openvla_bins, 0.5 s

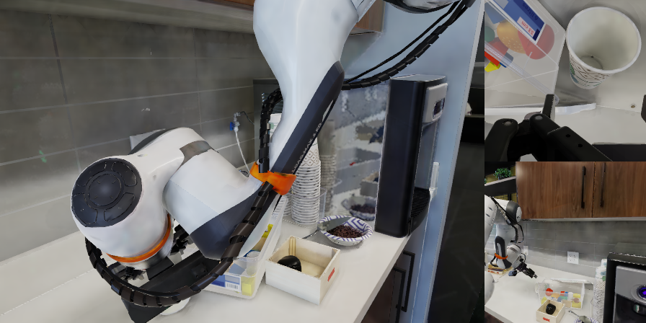R -157 192 596, -6 48 87, -83 46 -32, 78. Camera 488, -3 -96 -29

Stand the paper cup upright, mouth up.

126 140 140 130 130 128 223
